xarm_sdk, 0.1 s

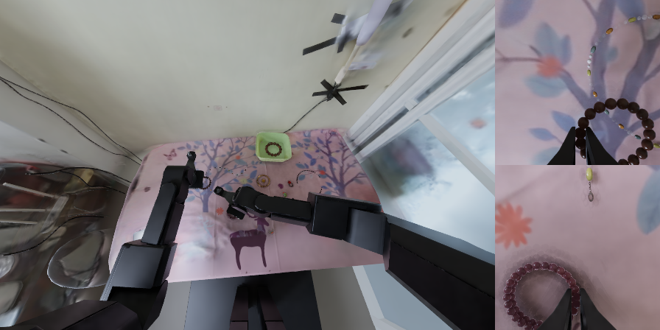R 362 69 16, 12 23 -97, 91 -42 1, 6. L 451 239 57, 25 0 -97, -1 -100 0, 8. Base. Camera 218 25 612, 50 0 -87, 0 -100 0
right.set_servo_cartesian([361.6, 69.5, 16.0, 179.6, -15.1, 65.2])
right.set_gripper_position(55)
left.set_servo_cartesian([450.8, 239.1, 57.1, -179.8, -14.6, -0.7])
left.set_gripper_position(69)
base.move(0.0, 0.0, 0.0)

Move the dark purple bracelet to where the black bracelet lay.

right.set_servo_cartesian([362.2, 69.2, 16.4, 179.7, -15.1, 65.2])
right.set_gripper_position(166)
left.set_servo_cartesian([450.7, 239.1, 57.0, -179.8, -14.5, -0.7])
left.set_gripper_position(0)
